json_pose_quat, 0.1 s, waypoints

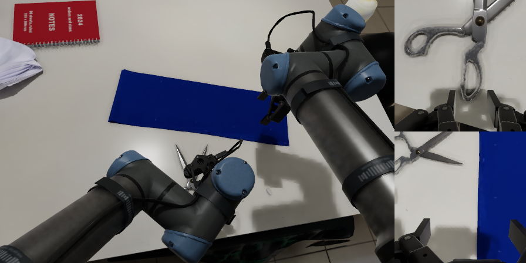R 494 -361 192, -13 30 -95, 94 -25 -21, 88. L 274 -177 78, 2 1 -100, 32 -95 0, 38. Camera 154 -30 851, 40 -19 -90, -17 -98 13
{"right": {"position": [0.494, -0.361, 0.192], "rotation": [0.161, -0.791, -0.589, -0.039], "gripper": 0.088}, "left": {"position": [0.274, -0.177, 0.078], "rotation": [0.001, -0.987, -0.161, -0.010], "gripper": 0.038}}

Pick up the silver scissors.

{"right": {"position": [0.495, -0.361, 0.191], "rotation": [0.160, -0.791, -0.589, -0.040]}, "left": {"position": [0.264, -0.151, 0.130], "rotation": [0.001, -0.987, -0.158, -0.007], "gripper": 0.070}}
